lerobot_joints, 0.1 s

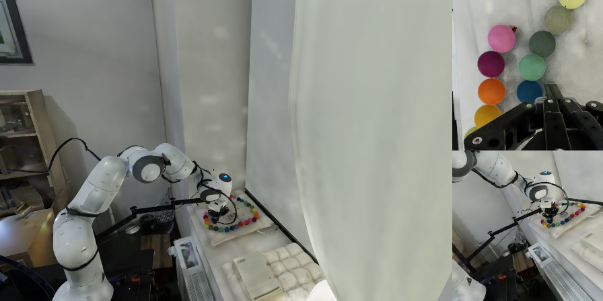R joints 25 38 2 -102 24 142 91, 572 352 67, -7 30 -95, 99 11 -4, 2. Camera 392 -695 896, 21 92 -34, 98 -22 0
{"j1.pos": 25.1, "j2.pos": 38.1, "j3.pos": 2.4, "j4.pos": -102.1, "j5.pos": 24.4, "j6.pos": 141.5, "j7.pos": 91.4, "grip.pos": 2}

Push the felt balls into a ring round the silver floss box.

{"j1.pos": 25.0, "j2.pos": 37.9, "j3.pos": 2.4, "j4.pos": -101.9, "j5.pos": 24.7, "j6.pos": 141.2, "j7.pos": 91.7, "grip.pos": 2}
